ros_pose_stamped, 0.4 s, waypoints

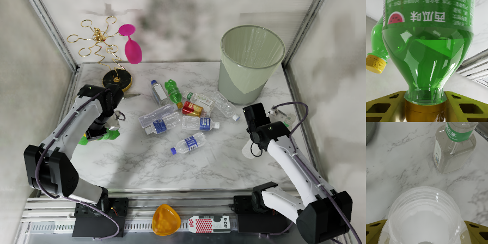R 243 -326 162, 47 -41 -78, -67 -74 -2, 57. L 234 342 196, 1 58 -82, -88 -38 -28, 28. Camera -164 -10 951, 50 0 -87, -1 -100 -1
right_pose: {position: {x: 0.2426, y: -0.3264, z: 0.1624}, orientation: {x: 0.879, y: -0.344, z: 0.310, w: 0.112}}
right_gripper: {position: 0.0571}
left_pose: {position: {x: 0.2336, y: 0.3424, z: 0.1960}, orientation: {x: -0.818, y: 0.488, z: 0.151, w: 0.263}}
left_gripper: {position: 0.0284}

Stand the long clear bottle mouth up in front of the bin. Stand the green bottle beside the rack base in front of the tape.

right_pose: {position: {x: 0.2572, y: -0.3566, z: 0.1824}, orientation: {x: 0.810, y: -0.313, z: 0.465, w: 0.172}}
right_gripper: {position: 0.0172}
left_pose: {position: {x: 0.1943, y: 0.4029, z: 0.2160}, orientation: {x: -0.680, y: 0.587, z: 0.285, w: 0.335}}
left_gripper: {position: 0.0000}
